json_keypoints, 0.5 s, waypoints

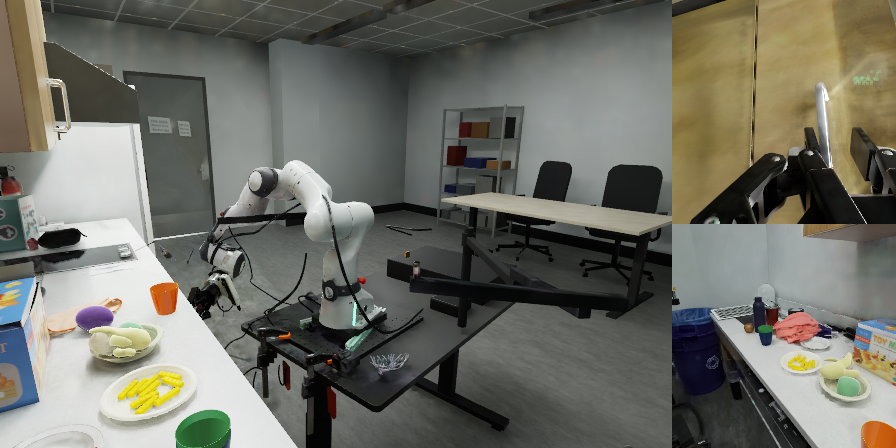R 310 -440 93, 84 50 -21, 29 -8 95, 30. Camera 869 803 707, -71 -67 -22, -69 73 0
{"arm": {"points": [209.7, -500.1, 118.2, 303.2, -437.9, 68.9, 317.7, -442.2, 117.0]}}

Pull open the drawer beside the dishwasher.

{"arm": {"points": [210.7, -493.5, 115.8, 307.9, -433.9, 77.0, 314.3, -435.4, 95.9]}}
